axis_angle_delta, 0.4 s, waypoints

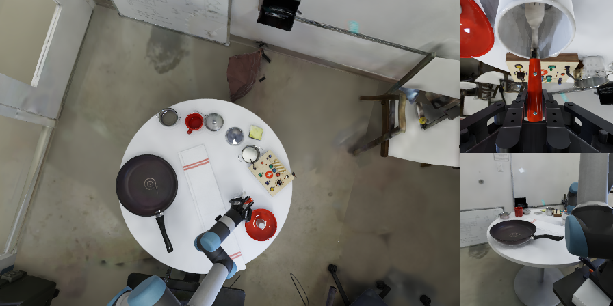R 651 -269 153, 67 -43 -61, 54 84 0, 17. Camera 777 -140 1508, 5 1 -100, 28 -96 0

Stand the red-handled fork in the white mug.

position: 0.0 0.0 -0.3; rotation: 0.37 0.91 -0.17 0.2; gripper: 0.0
